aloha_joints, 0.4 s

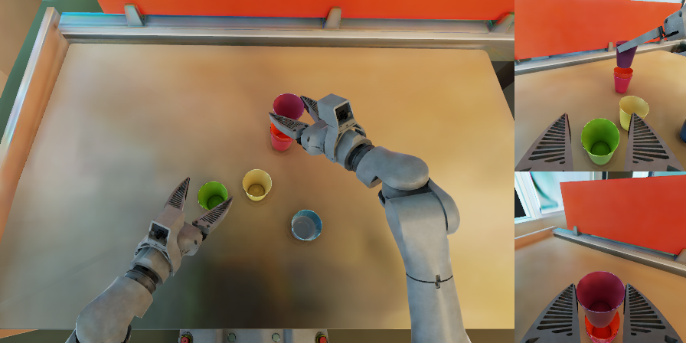R joints -26 -13 -12 -96 4 -53 28, 747 -71 201, 74 47 -49, 53 -85 -1, 83. L joints 68 14 3 -135 -5 54 -17, 548 123 142, 79 -35 -50, -40 -92 0, 105. Base. Camera 352 23 803, 36 -3 -93, 0 -100 3
[1.188, 0.248, 0.049, -2.357, -0.080, 0.946, -0.291, 0.88, -0.459, -0.228, -0.205, -1.668, 0.070, -0.927, 0.483, 0.69, 0.000, 0.000, 0.000]

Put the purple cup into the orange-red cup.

[1.196, 0.245, 0.063, -2.295, -0.071, 0.876, -0.284, 0.89, -0.481, -0.222, -0.208, -1.613, 0.069, -0.852, 0.475, 0.58, 0.000, 0.000, 0.000]
